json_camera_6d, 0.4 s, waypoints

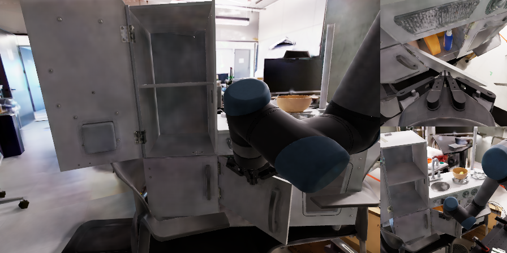R 171 143 508, 27 68 68, 91 5 -41, 1. Camera 421, -6 -97 -23
{"arm": {"position": [0.171, 0.143, 0.508], "rotation": [0.314, -0.735, 0.602, 0.909, 0.050, -0.413], "gripper": 0.001}}

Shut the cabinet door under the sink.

{"arm": {"position": [0.239, 0.122, 0.575], "rotation": [0.144, -0.807, 0.572, 0.970, 0.003, -0.241], "gripper": 0.000}}
